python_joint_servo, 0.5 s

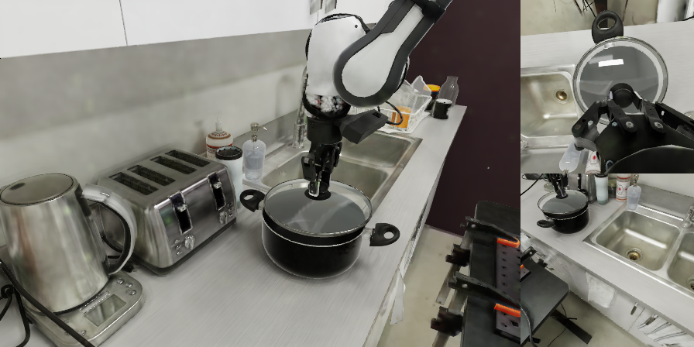R joints -6 16 7 -135 -4 150 11, 503 16 179, -4 0 -100, 11 99 0, 46. Camera 275 620 537, 48 -75 -46, -84 -55 2
arm.servo_j([-0.097, 0.278, 0.117, -2.357, -0.073, 2.615, 0.190])
arm.gripper.move(0.046)

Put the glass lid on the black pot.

arm.servo_j([-0.084, 0.336, 0.107, -2.338, -0.094, 2.661, 0.215])
arm.gripper.move(0.006)
